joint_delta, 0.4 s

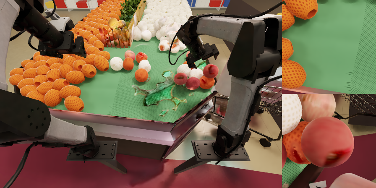R joints 15 115 103 -78 42 16, 395 -287 132, 15 -65 -75, -8 -76 64, 94. L joints 11 76 99 -84 5 10, 274 318 276, 47 1 -88, 0 -100 -1, 94. Camera -121 36 511, 63 4 -78, 1 -100 -4

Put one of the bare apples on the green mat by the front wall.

R438486387645492429500
